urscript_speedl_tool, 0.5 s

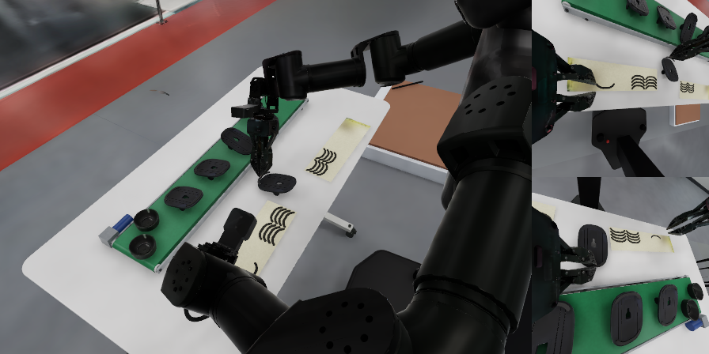R -14 769 767, -5 85 -52, -83 26 50, 4. L -48 750 401, 23 88 42, 88 0 -48, 19. Camera 799, 0 72 70, 100 0 0

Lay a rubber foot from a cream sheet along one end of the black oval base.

speedl(in_tool([-0.004, -0.002, 0.013, 0.02, -0.01, -0.01]), a=5) # right
rq_move(211) # right
speedl(in_tool([0.001, 0.000, 0.000, 0.00, 0.00, 0.00]), a=5) # left
rq_move(205) # left
